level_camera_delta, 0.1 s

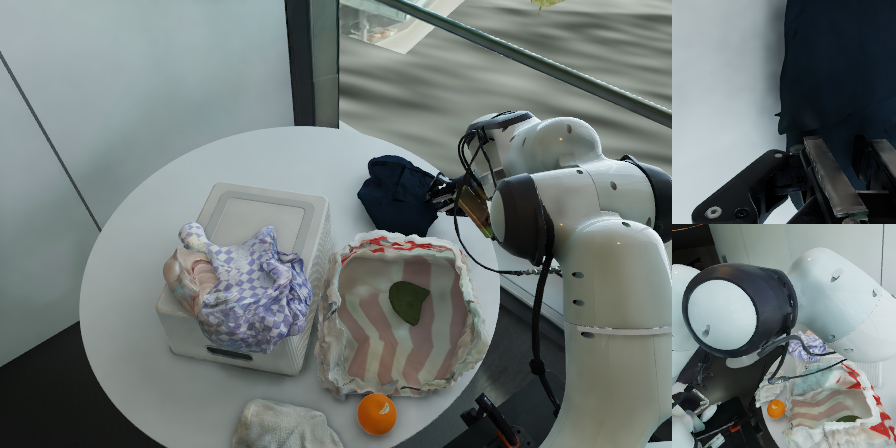R 237 921 861, -63 73 28, -67 -69 29, 27. Camera 969, 0 76 65, 100 0 0

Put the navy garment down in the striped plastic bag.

R498475493499501500473
